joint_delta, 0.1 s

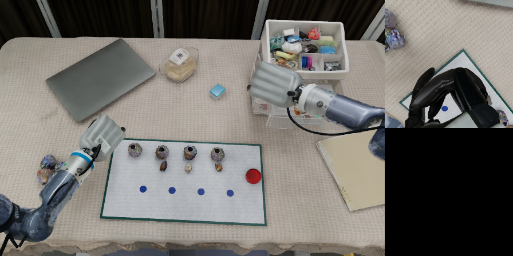R joints 61 -54 -5 -91 -94 50 -31, 477 -198 221, 32 -13 -94, 36 93 -1, 11, tips -13 100 106, -30 117 132, -30 80 81, -46 82 72, -61 84 62. L joints -43 -84 4 -102 57 72 72, 402 222 88, 18 12 -98, 74 -67 5, 52, tips 24 92 119, 42 137 132, 35 83 74, 52 79 71, 66 78 58. Camera 9 -4 871, 49 -1 -87, 0 -100 1

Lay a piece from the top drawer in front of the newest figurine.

R539472539427584447403489t500500500i500500500r500500500 L502564447437371452431499t500500500i500500500m500500500
